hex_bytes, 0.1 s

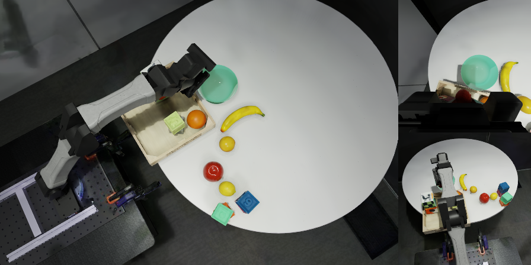R -42 955 408, 33 80 51, 71 15 -69, 39. Camera 1123, -1 97 24, 100 1 0

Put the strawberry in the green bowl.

87884288A7B787B7F28B4
